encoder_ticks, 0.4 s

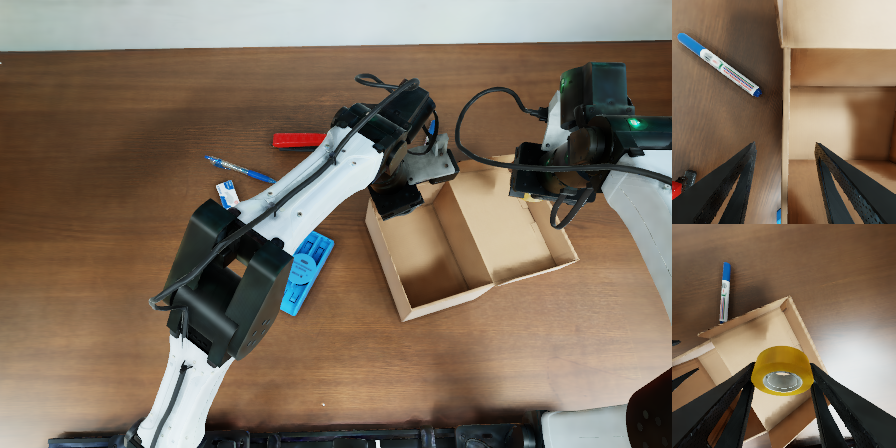R joints -3 94 76 -55 3 9, 365 -274 166, 31 -7 -95, -20 -98 1, 54. L joints -38 131 110 -53 11 35, 386 -89 82, 9 -32 -94, -96 -29 1, 57. Camera 70 29 791, 35 -2 -94, -2 -100 1
2013,3114,2917,1426,2085,2147,54,1616,3543,3302,1448,2173,2441,57

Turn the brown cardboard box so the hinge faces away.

2013,3114,2917,1426,2085,2147,39,1616,3545,3299,1448,2176,2443,56
